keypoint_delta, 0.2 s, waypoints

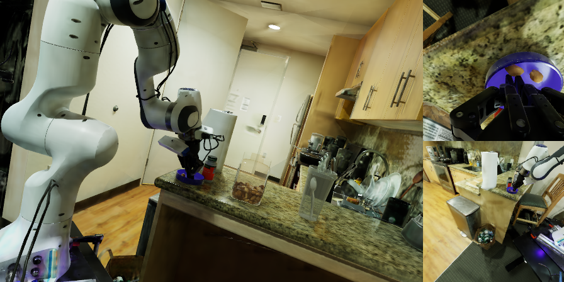R 3 331 1051, 24 94 25, -71 0 70, 9. Camera 351, 4 16 99, 97 -26 0

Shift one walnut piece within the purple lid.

R499498499495502502502501496
